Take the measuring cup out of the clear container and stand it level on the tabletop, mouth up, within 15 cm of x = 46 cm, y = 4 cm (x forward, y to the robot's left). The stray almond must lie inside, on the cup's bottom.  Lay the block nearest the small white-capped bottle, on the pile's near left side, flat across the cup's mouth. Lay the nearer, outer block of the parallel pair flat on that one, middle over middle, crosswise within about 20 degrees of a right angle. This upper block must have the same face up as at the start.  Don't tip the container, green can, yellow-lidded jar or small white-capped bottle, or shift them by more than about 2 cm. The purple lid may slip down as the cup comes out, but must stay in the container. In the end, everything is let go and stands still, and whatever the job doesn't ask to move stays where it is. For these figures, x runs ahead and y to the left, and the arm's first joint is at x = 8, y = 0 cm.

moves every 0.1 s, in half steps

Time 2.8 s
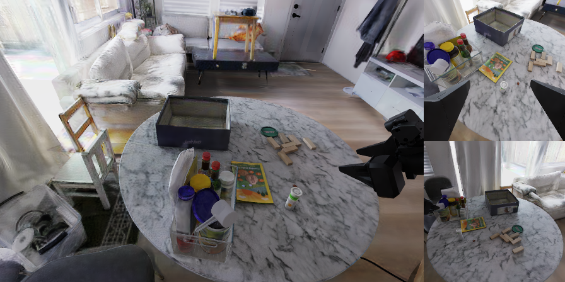C539 R580574329451565558577501564087

R472512491495502497500
R445524483490502495500
R413536473485504490495
R393544469482506489495
R381550462480506487492
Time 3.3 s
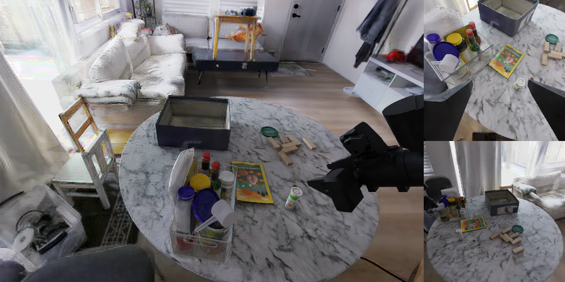C539 R564581324457574552578502563079

R384548465480508487492
R381548464480506487495
R381548464482506487496
R382548466482506487493
R386548465480506487500
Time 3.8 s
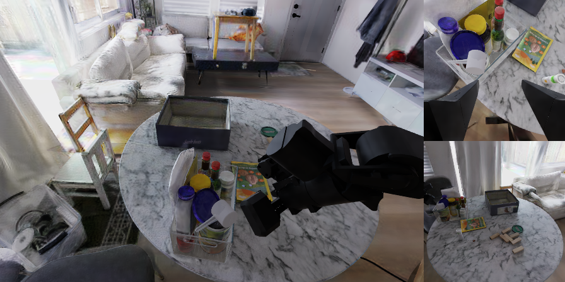C539 R531595314471587539582502557064

R411534472485504490505
R435526477490504493500
R468512491495502497500
R489500497
hold
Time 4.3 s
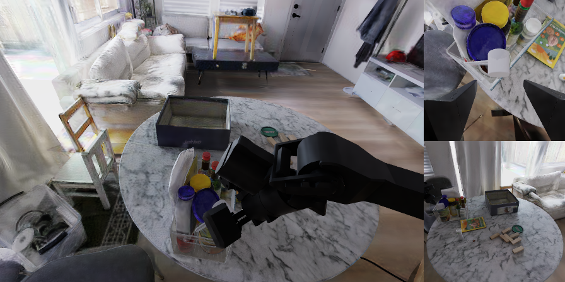C539 R520600310476591534584502555066

hold
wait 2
R493520510
R487542518
R483552522502502499500
R485554521
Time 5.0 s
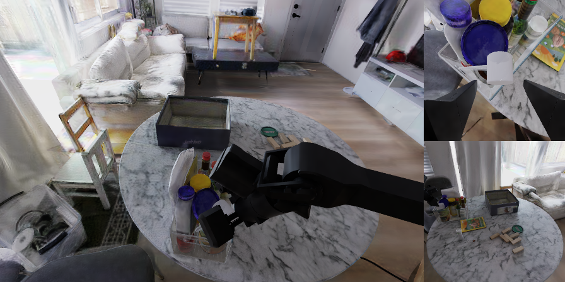C539 R518608314476591534584501555066

R488544516
R491532513
R496516509500500500495
R499508502499500498495
R500502500500500500492
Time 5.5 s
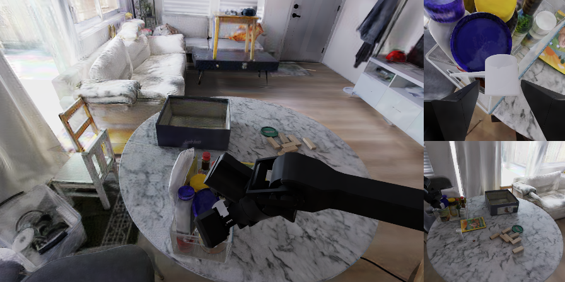C539 R516613316477591535584501554059

R500500500500500500492
R500502500500500500495
R500498500500500500492
R500502500500500500492
R501500502500500500492
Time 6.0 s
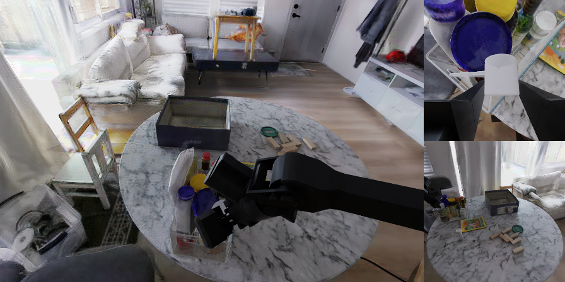C539 R516613316476591535584501554043

R502500499500500500492
R500500500500500500495
R499500498500500500492
R500498500500500500495
R500500500500500500495
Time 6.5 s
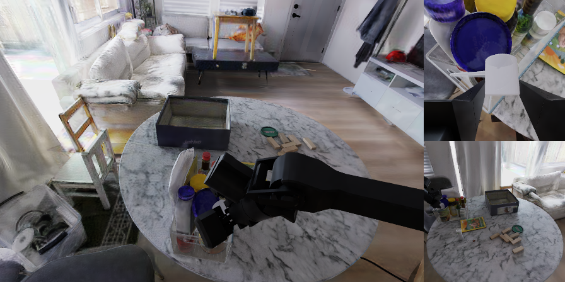C539 R516613316476591535584501554042

R510468491500500500506
R519440478
R556448479507490504500
R559480489508486506500
R590502493513478509500
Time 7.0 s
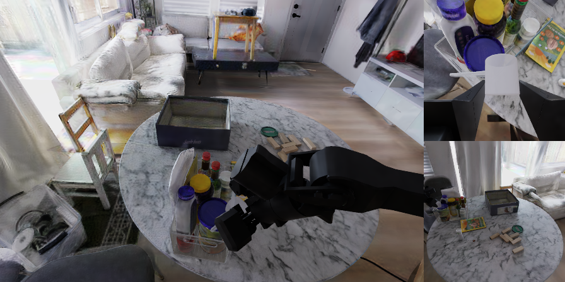C539 R527605313472589536580501560042

R612526490517474510500
R629548492522470512500
R619580494519472509500
R608594493517474508500
R592608494515476508500
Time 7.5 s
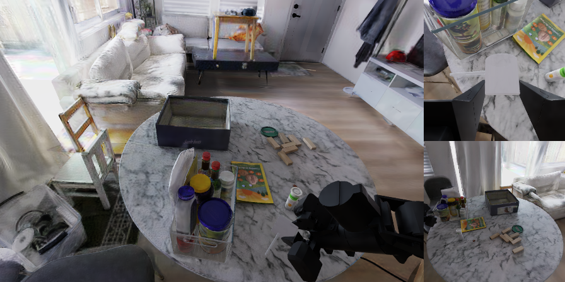C539 R556621311455580540563497577042

R582614495514480506500
R548600499507488504500
R516580497502494501500
R500540500
R500514500
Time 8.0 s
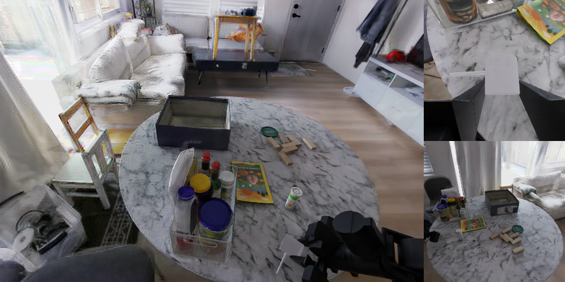C539 R564640310449576540557495582042

hold
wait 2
R502522499498500499500
R502540499496500495500
R501532498
R499512498
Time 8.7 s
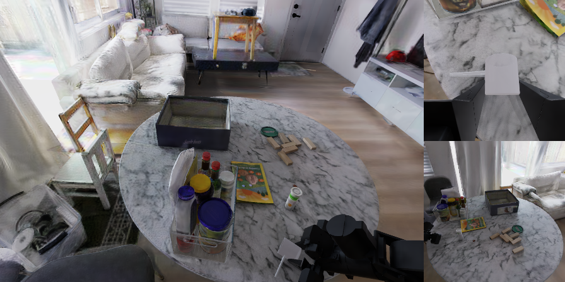C539 R564645310451578538557495582042

R500502500500500500521
R502502501500500500521
R500500500500500500512
hold
hold
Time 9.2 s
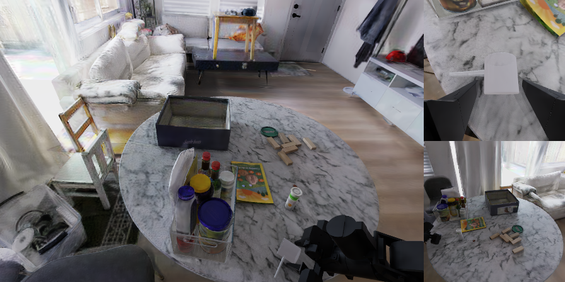C539 R564645310451578539557495582063

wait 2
R502502499490500486500
R500500500479502471500
R501500498464502454500
R505504496454502443500
R505500496451502439500
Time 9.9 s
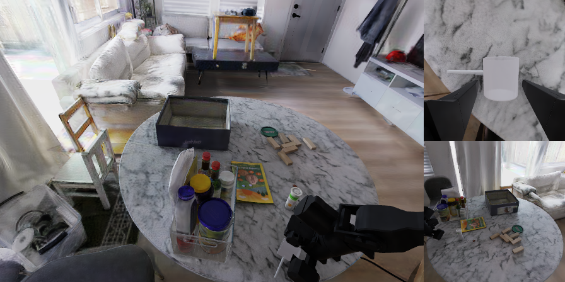C539 R565645310477595519557497582063

R505500496453502439500
R505500496453504439500
R505498496453504439500
R507498496461502451500
R505498496471500465500
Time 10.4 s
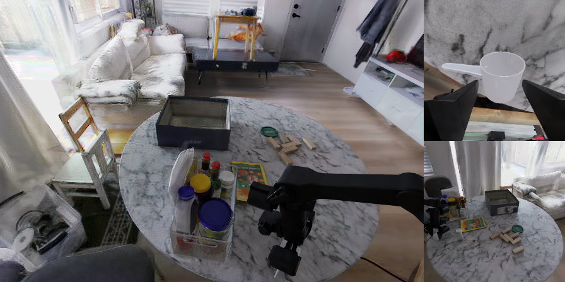C539 R566644309529593478559501581063

R500500500487500483500
hold
hold
hold
hold
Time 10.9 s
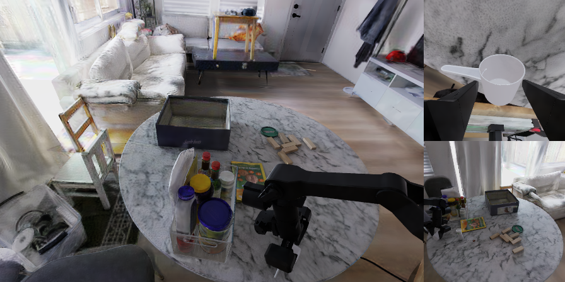C539 R565644310533591475559501581063

hold
R502500499500500500495
R499498498500500500495
R502500499500500500492
R500500500500500500492
R499500498500500500492
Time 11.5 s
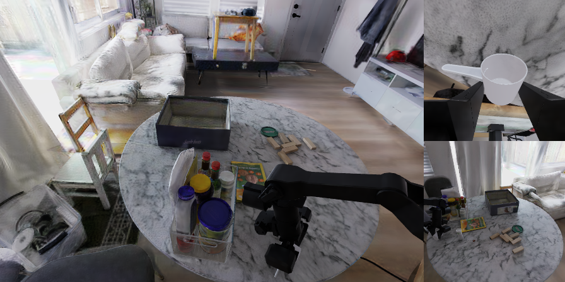C539 R566644309533591475558501581046

R498500501500500500492
R500500500500500500492
R498500501500500500492
R502500499500500500495
R500500500500500500495
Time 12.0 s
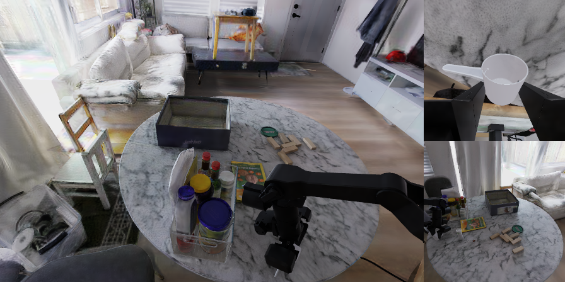C539 R566644309534591475558501581042

R501476502512502513506
R497452505525504528500
R504464513538506545500
R509486522545506554500
R508500529548506559500
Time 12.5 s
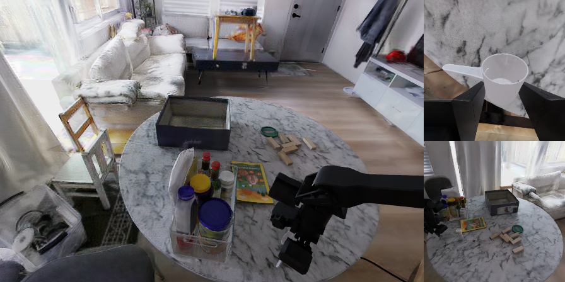C539 R567638312502600500562499579042

R507500531551506560500
R510502528551508560500
R512500528551508560500
R514500527550508558500
R514498527550506558500
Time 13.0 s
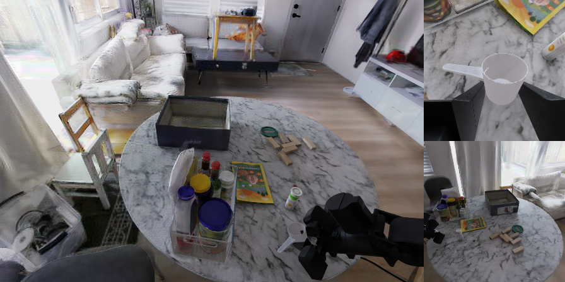C539 R570640319455579543568498574042

R516500525548506557500
R516498525547506555500
R511508516532504539500
R506514507519502522500
R502514501507500508500
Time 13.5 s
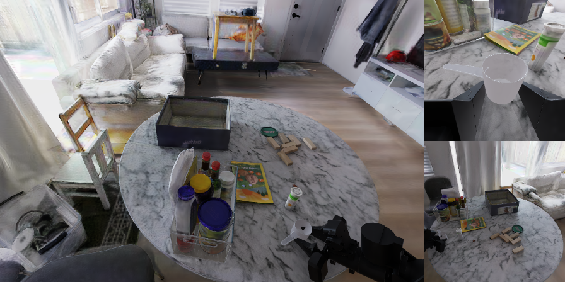C539 R572642323436545563570500571042

R502506501
hold
hold
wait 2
R502518499
R499534498502500501500
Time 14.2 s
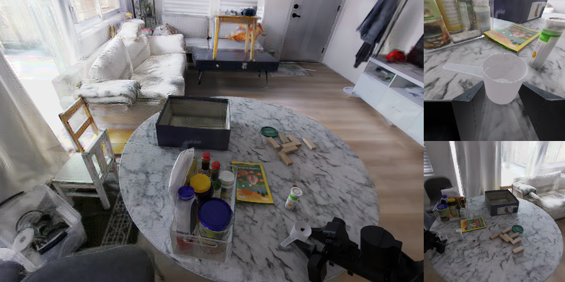C539 R572645323436544563570501571042

R501526498
R502510499
R502506499499500498520
R500502500500500500520
R499500498500500500512
